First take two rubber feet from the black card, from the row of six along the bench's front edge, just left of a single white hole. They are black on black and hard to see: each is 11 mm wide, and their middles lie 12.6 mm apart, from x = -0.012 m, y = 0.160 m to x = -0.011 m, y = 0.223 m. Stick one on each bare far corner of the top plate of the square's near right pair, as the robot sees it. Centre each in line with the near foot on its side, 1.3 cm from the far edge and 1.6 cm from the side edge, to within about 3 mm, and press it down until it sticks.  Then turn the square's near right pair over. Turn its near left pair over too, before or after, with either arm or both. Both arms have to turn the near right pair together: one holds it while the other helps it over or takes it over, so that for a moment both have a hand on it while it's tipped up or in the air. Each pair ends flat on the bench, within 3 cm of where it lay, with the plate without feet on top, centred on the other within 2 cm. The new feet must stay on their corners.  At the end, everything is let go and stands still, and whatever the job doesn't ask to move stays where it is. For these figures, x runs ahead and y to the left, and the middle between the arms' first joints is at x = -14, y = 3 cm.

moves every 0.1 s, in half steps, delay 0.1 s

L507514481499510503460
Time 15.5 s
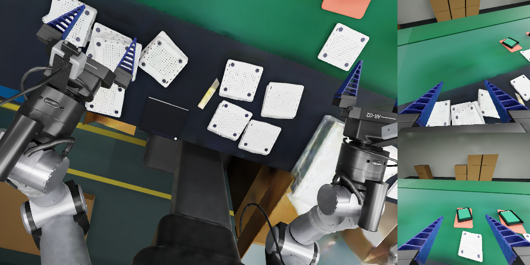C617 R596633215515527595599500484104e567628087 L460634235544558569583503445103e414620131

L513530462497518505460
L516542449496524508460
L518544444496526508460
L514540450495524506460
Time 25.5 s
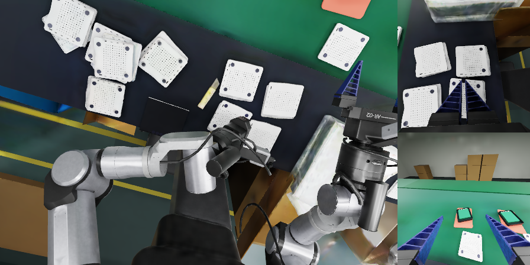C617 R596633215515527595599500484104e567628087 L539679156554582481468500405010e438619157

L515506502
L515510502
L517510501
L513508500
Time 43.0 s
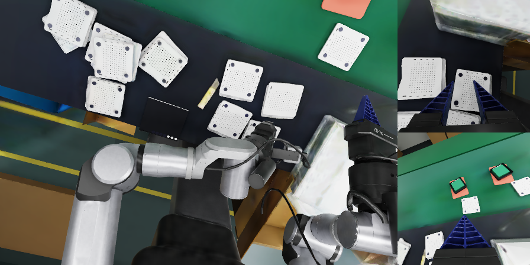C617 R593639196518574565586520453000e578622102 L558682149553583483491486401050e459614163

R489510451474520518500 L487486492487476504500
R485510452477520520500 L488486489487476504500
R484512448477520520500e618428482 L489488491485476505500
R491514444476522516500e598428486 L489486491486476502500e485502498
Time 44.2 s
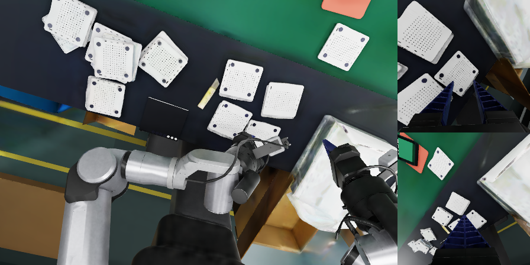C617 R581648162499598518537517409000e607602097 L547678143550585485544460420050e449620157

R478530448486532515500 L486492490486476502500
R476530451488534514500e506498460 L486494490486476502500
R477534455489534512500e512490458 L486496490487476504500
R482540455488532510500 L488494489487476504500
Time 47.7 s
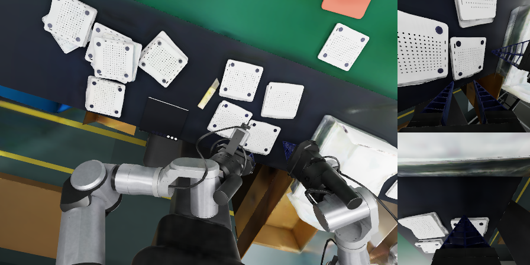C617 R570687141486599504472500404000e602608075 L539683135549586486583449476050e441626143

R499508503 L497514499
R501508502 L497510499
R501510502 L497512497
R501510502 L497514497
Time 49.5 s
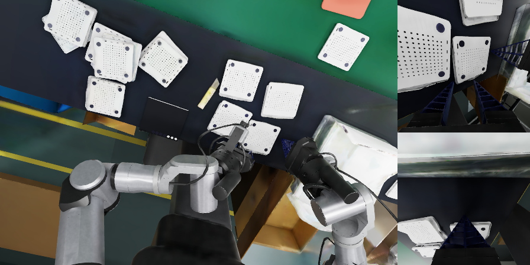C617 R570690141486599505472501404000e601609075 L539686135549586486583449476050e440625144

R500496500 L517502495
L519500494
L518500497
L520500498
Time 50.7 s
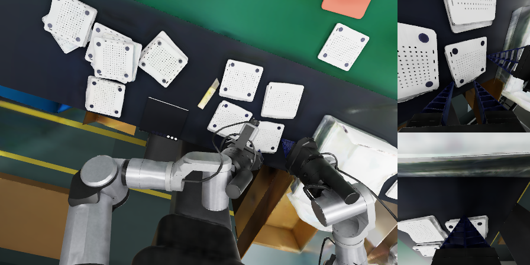C617 R570689141486599505472500404000e602609076 L545687137548586486583450476050e447624148

R501500504 L505500524
L506500525e505488524
R499500504 L506500525e506486525
L505500524
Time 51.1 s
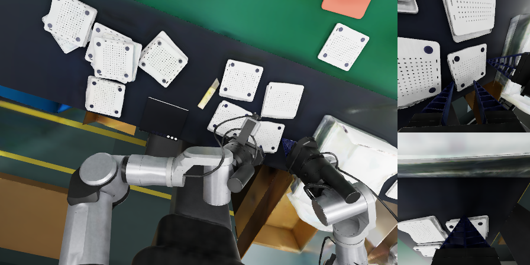C617 R570689142486599505472500404000e602609076 L546686141548586486583450476050e448623151

L506500519
R500500500 L507500521
R501500502 L506500519
L505500517
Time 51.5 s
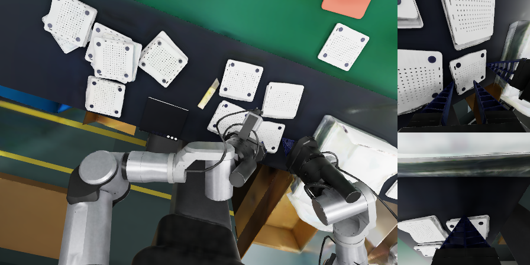C617 R571689142486599505472500404000e602609076 L547687145548587486583450476050e449622154

L505500515
R501500502 L505500515
L504500511e503490518
L504500507e503490516
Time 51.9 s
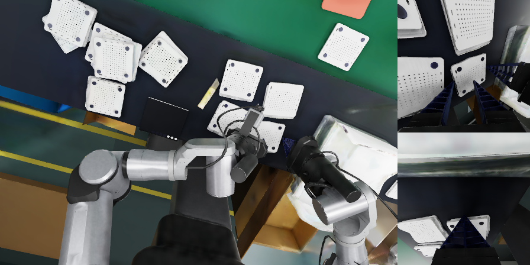C617 R571689143486599505472501404000e602609077 L548686147548586486583450476050e450621155

L501500504
hold
hold
R500500508 L500500500500486500500
R503500516 L501500496500474500500
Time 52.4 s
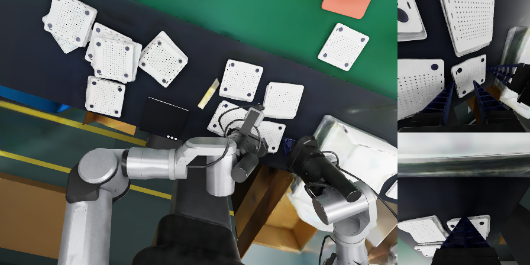C617 R571689143486599505472500404000e602610077 L548687148548587487584450477050e449620156

R502500514 L499500490500480500500
R497502505 L500502487497492499500
R492502500 L501502491
R489502499 L501502496
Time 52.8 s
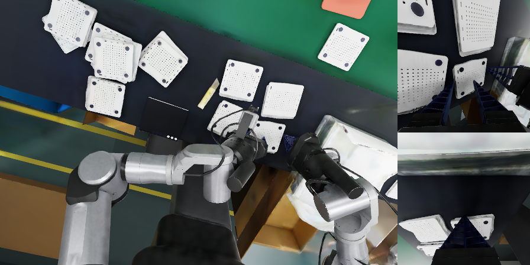C617 R571689145486599505472501404000e601610079 L548686147550586493585450487050e448622153

R488500502 L501502496
R490500501 L501502496
R490498503 L501502496e502494512
R488498502 L501502496e502492514
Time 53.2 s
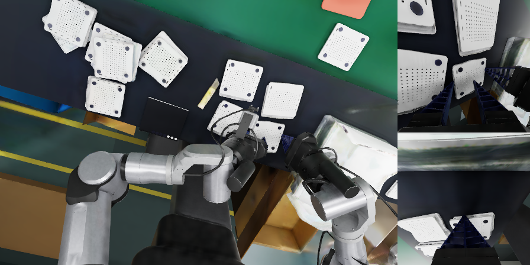C617 R569690145486599504471500404000e601611079 L548686147550586493585449487050e448622153

R488498502 L499504496
R488498502 L499502496
R488498502 L501502496
R488498502 L501504496
R490498501 L499504496
R490498501 L499502496
R488498502 L501502496
R488498502 L501502496
R489498499 L503500497
R489498499 L505496496
R487498500 L505492496499500498500
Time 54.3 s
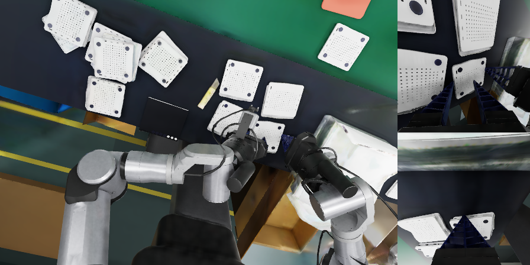C617 R569689145487599504471501404000e600611080 L548687147550587493586450487050e447621154

R489500499 L505486496498500494500
R492500500 L505476496495500478500
R496500499 L507466496493500464500
R496500499 L507462496494500460500
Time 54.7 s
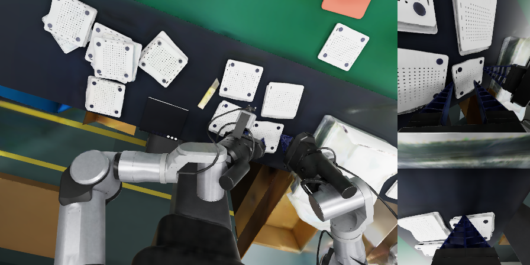C617 R568689145487599504472501404000e600611080 L547685147556582491581443487051e443621154

R496500499 L509462495494500460500
L510462497494498460500
L512460498494498460500
R496498501 L511460496492498461500
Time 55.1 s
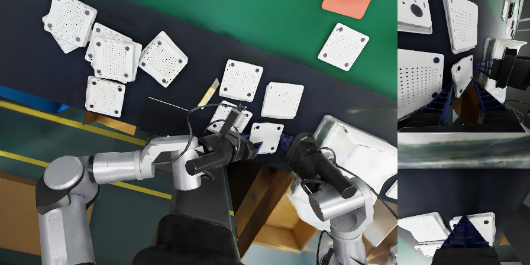C617 R568690145487599504471501404000e600611080 L546678147578562488561421490051e429619152

R494498502 L512464498493498463500
R494498502 L512468492494502466500
R492498500 L511480501497500478500
R492498500 L508488506498498482500e496522461
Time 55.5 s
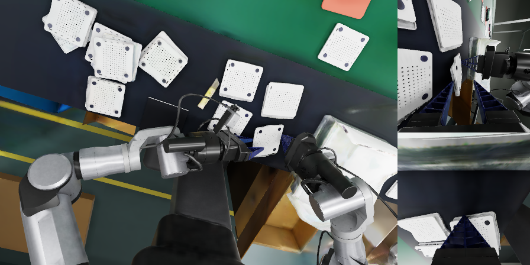C617 R569689145488599504471501404000e600611080 L547674146588544485544410494051e425615155

R492498500 L509484508498498482500e491546417
R496502499 L511476507493494471500
L511474507493494463500
L509480508490494461500
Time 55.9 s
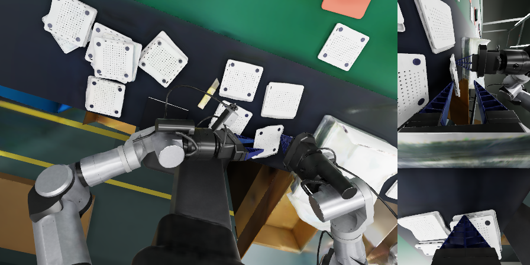C617 R568689145487599505472501404000e600611080 L547671146594529484528404493051e425622143

R496502499 L508484506491496463500
R496502499 L508492506493496477500
R496502499 L510494505495496489500
R496504499 L509494503
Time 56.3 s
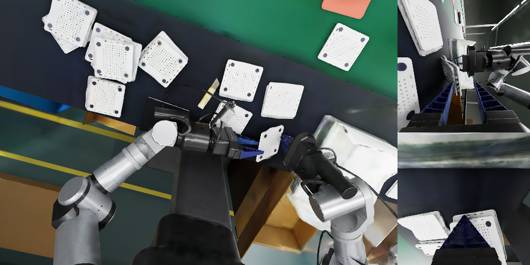C617 R568689146487599505472501404000e600611080 L548668146598508484508400498050e432627131

R501504496 L509492503
R510504497 L508506504502498514495
R508502500 L509520503505498530495
R510502499 L510518499508500533487
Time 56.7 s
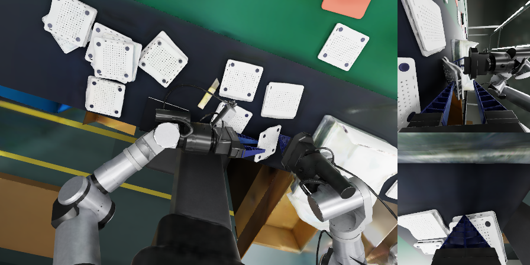C617 R567689145485599505472500404000e600611080 L549670147598515486515401499048e431627132

R510504499 L511514496508502531489
R508502500 L510502497505502517494
R508500500 L510500497507502515489
R508500500 L508510498505502522489
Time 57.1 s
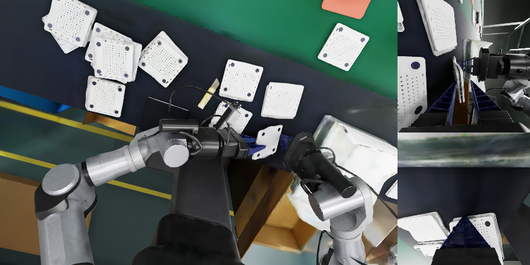C617 R568690145486599504472500404000e600611080 L550675146592537487537407497032e427621147

R508500500 L508504498506504519493
R506500500 L507500496505504511500
R504500501 L506502498505500515494
L508502500502498520494
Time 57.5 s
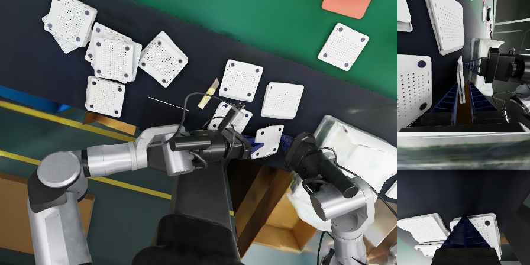C617 R569690145486599504472500404000e601611079 L550678146585550487549414492023e429617156

L511496501499498511500
L507494502500500500480
L501500502500500500480
L501500502500500500489
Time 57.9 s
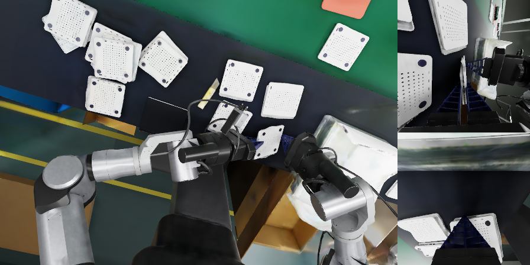C617 R569690145486599505472500404000e601611079 L551678146583554487554416492012e430619152

L501500502500500500490
L501500502502500499490
hold
L506492500502500512490
R500498500 L513482500503500524490
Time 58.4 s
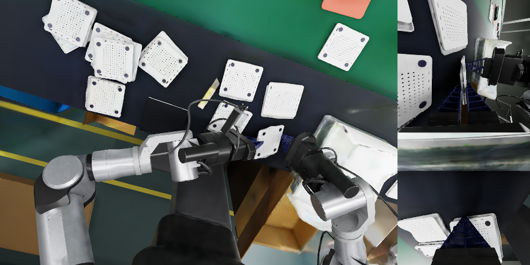C617 R569690145486599505472500404000e601611079 L551678146581557487557418491011e432620152

R500494500 L518472498505500528490
R500490500 L520466496505500528490
R500484500 L522458497506500525490
R498480501 L525452499505500524490
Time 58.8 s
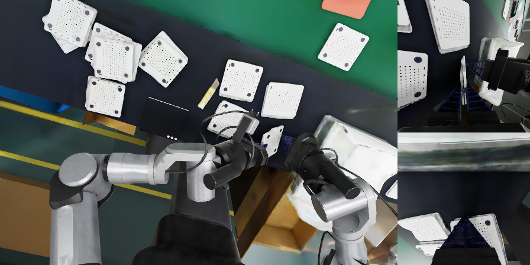C617 R569689145486599504472500404000e601610079 L553674146568573489572431490011e440621153

R499476503 L521452500504502511490
R499472503 L513454500503502503490
R499482504 L483460505499502498490
R499492504 L463454507499506490490
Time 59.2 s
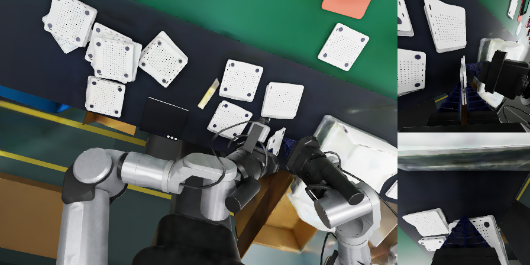C617 R569684145486599504472500404000e602609079 L554666146560579490578439488011e446619157

L445464519499506490490
L443466518499506490490
L442468522499506490490
L466478513498504492490e456492493
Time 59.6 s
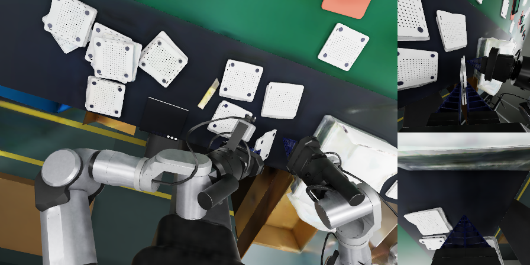C617 R569684145486599504472500404000e602609079 L542660150564576487574435485012e434615159

L466482517498504492490e457490488
L451478517497506490490
L461484523
R501506496 L489490505526528490490
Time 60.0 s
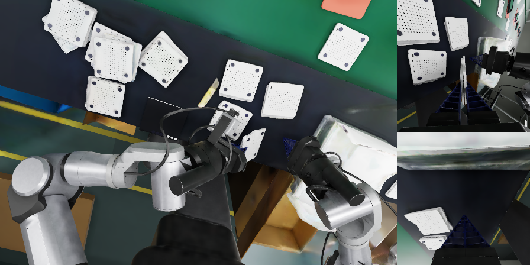C617 R569684145486599505472500404000e602609079 L533657154567573484571432483012e423611159

R500512494 L503492497553558483490
R502516493 L504494499566572482490
R501520491 L506494498572576482490
R499520490 L506494498574578481490
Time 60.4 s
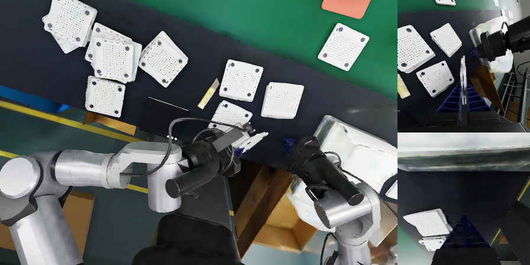C617 R570685145486599505472501404000e602609079 L532657154567572484545442432011e421606164

R498520488 L505492496572578482490
R499518490 L504494499572578482490e502478518
R499518490 L505494496573580479490e500480515
R498512494 L505494496571578480490
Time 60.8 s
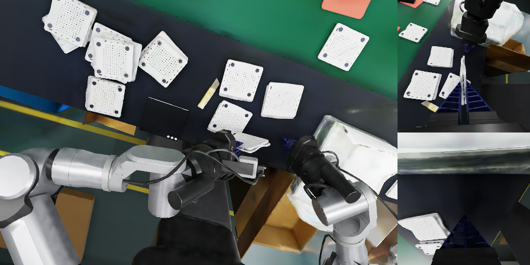C617 R570689143486599505471501404000e602610077 L532657154567572484481496402011e421600170

R498508494 L503494497572578482490
R497504497 L503494495572578482490
R497504497 L503494495571578480490
R497504499 L503494495571578480490
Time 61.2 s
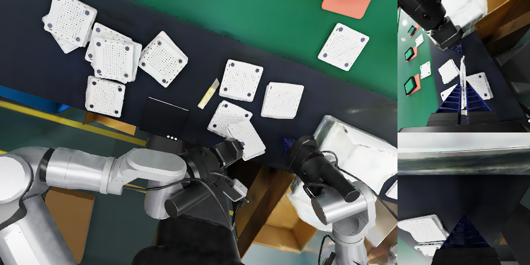C617 R570689143486599505471501404000e601610077 L532657154567572484435547441011e422593175

R497504499 L503496497574578481490
L503496495568574483490
L503496495562570485490
L514512485534536483490
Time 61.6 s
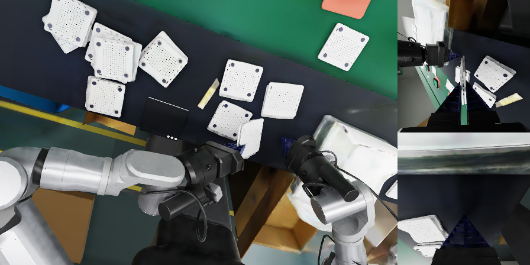C617 R570690143486599505472500404000e601610077 L532657154568572484427569503011e423588178

L523532474508506485490
L532548456493494483490e504580467
L537546459492494480490e506578460
L525538465493496485490
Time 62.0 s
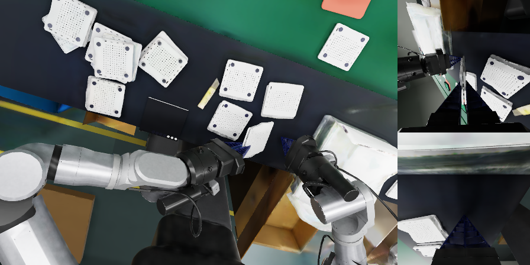C617 R570690143486599505472500404000e601610077 L538663150575565486437576514011e425592176

L523532474495496489490
L529524478496496487490
L525524480496496489490
L520518483497498490490e511526482
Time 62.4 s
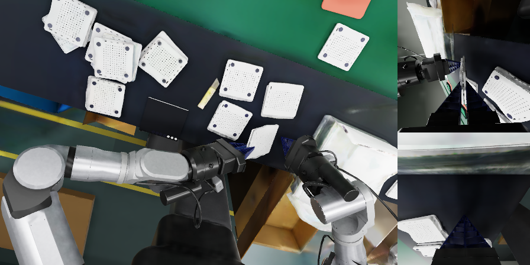C617 R570690143486599505472500404000e601610077 L543671145581557486444582510011e426604168

L519512486497498490490e514516491
L515510487498500494490
L515506487498500494490
L515504489
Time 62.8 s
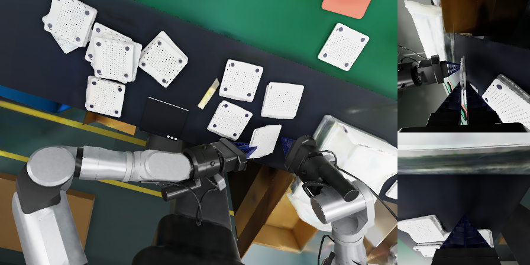C617 R570690143486599505472500404000e601610077 L546674143584553487448585509011e427609165

L514504491498500494490
L515500493
L513502494498498494490
L513498494
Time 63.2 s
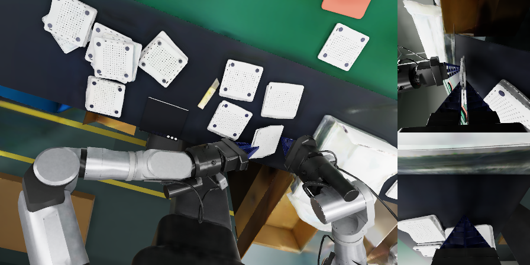C617 R570690143486599505472500404000e601610077 L548675142585551488450586508011e428611163

L506500494e504502499
L505494496
L505494496
L505494496
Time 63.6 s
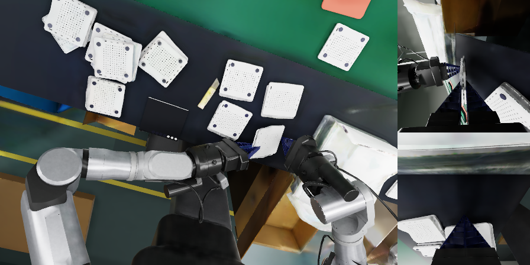C617 R570690143486599505472500404000e601610077 L548676142586550488450586508011e428612162

L505494496
L503494497
L503496497
hold
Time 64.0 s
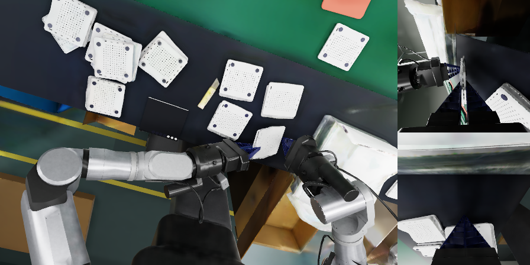C617 R570690143486599505472500404000e601610077 L548675142586550487451587508011e429612162

hold
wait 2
L505508494
L507518489
L505520490
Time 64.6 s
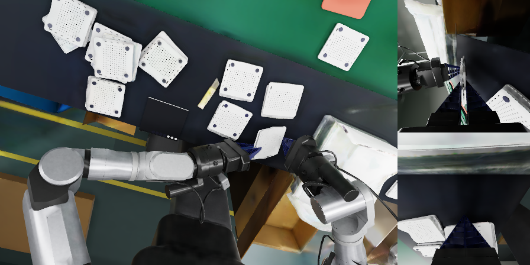C617 R570690143486599505472500404000e601610077 L549676140586549487451587508011e429613161

L503516495
L501510497
L501506497
L503498497500500500516
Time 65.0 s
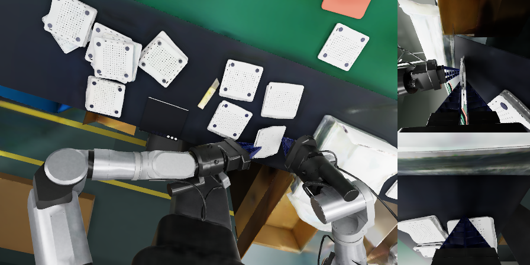C617 R570690143487599505472501404000e601610077 L550679140586550487451587508011e431614160

L507494496500500500516
L507504496501500516527
L506518498504500532516
L507516496507504536516
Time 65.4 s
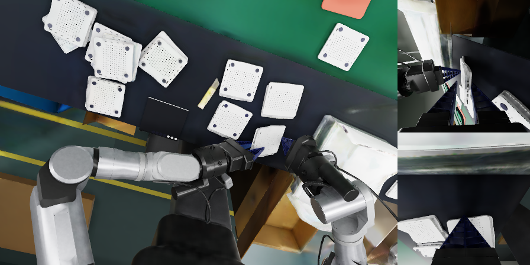C617 R570690143486599504472500404000e601610077 L551680140579560489441580507039e438611165

L501520496507504536509
L491520499507504536505
L484520501506502534500
L478514503505502524500
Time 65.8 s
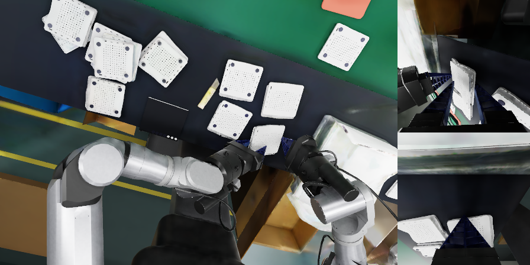C617 R570690143486599504472500404000e601610077 L549685140561579491422562511047e452603175

L474508504505502515500
L476502503504500511500
L484496503502500508500
R502484499 L488482502
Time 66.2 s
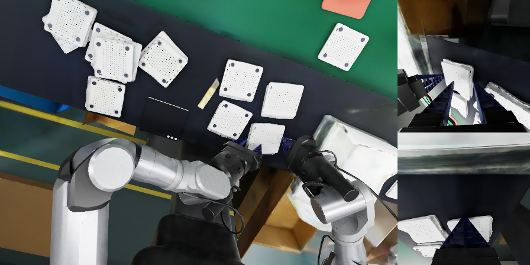C617 R570690143486599504472500404000e601610077 L546685140555583492418555512047e456598178

R504468499 L488470502
R497460503 L480464510499504503500
R484458509499504498500 L471466522499508503500
R462466518500508500500 L457474538503510501500e460448527
